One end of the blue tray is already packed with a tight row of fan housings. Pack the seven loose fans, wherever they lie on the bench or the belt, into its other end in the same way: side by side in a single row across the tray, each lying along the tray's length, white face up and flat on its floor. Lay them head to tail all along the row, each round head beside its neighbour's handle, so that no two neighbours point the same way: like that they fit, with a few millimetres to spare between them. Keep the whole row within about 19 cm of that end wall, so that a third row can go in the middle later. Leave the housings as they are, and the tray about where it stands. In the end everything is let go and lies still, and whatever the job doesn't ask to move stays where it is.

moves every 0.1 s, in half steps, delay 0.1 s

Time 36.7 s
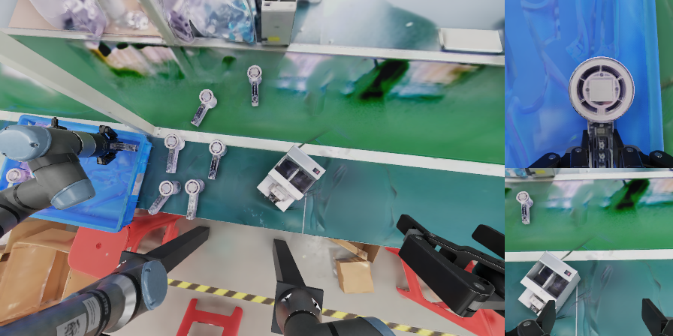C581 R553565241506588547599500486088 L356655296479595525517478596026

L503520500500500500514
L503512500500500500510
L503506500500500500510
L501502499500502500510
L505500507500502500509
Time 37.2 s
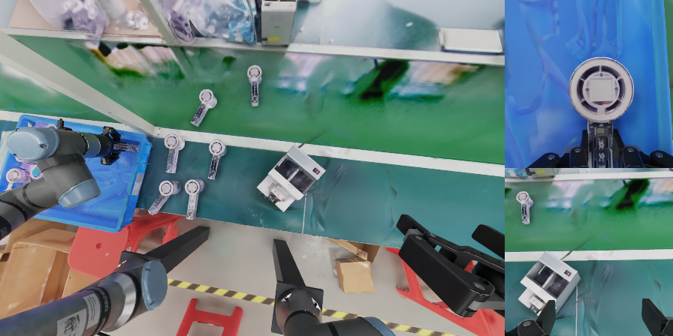C581 R553565241506588547599500486088 L356658296479595525517478596038

L505502515
L505500515
L502498515
L502496510
L502494507
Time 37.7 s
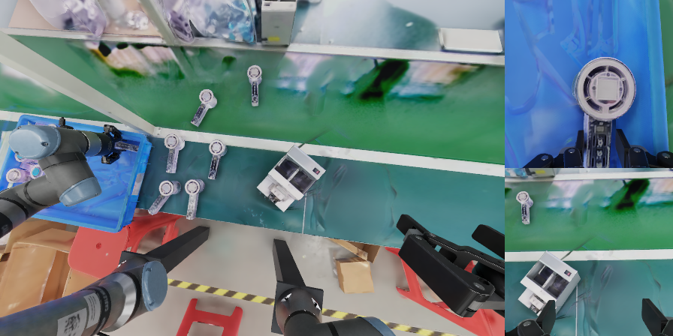C581 R553565241506588547599500486088 L357659298479595525518478596036

L502488504
L500484503
L500468503
L499454501
L500434497
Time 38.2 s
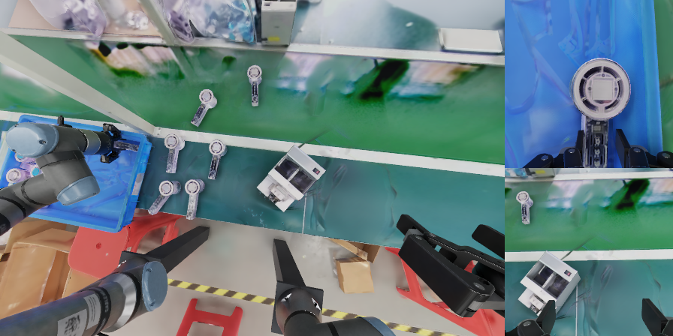C581 R553565241506588547599500486088 L357657298479595525518479596036

L498416493
L496394478501500501514
L494378462501500501514
L493400466501500501514
L495428473500500500514
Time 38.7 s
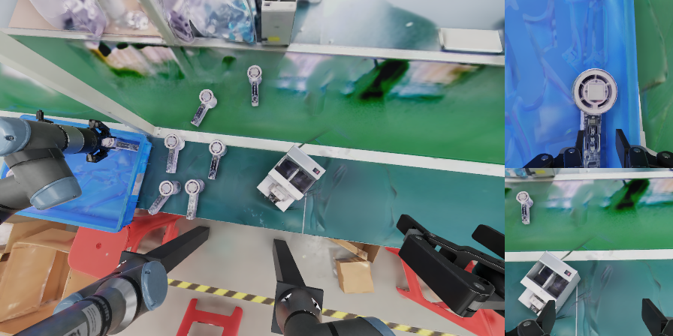C581 R553565241506588547599500486088 L357644296479595525518478596041

L496458483500500500505
L497478492
L498488496
L499492499
L499494501
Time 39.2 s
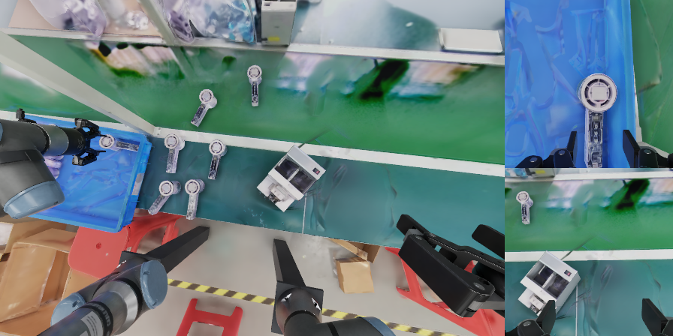C581 R553565241506588547599500486088 L356638293479595525518478596050

hold
hold
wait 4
L503504497500498500500
L511504491500494497500
L525506482500488494500
